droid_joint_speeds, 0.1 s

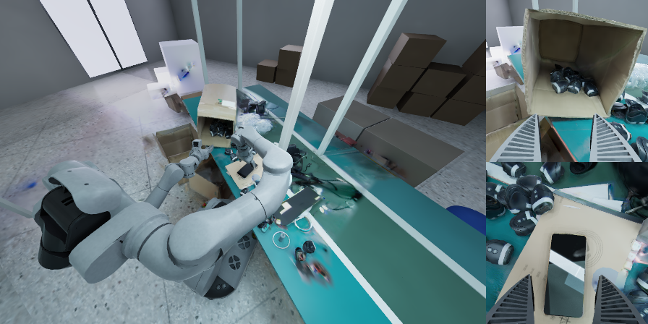R joints 6 -26 -105 -80 156 -22 -60, 627 -37 94, 32 5 -95, -10 -99 -9, 94. L joints 95 -5 13 -130 -9 48 43, 591 266 151, 84 39 -37, 42 -91 0, 77. Camera -2 -358 871, 59 33 -73, 50 -87 1

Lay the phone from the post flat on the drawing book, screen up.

[0.12, -0.40, 0.00, -0.68, -0.15, 0.16, 0.02, 0.20, 0.00, 0.00, 0.00, 0.00, 0.00, 0.00, 0.00, 0.34]
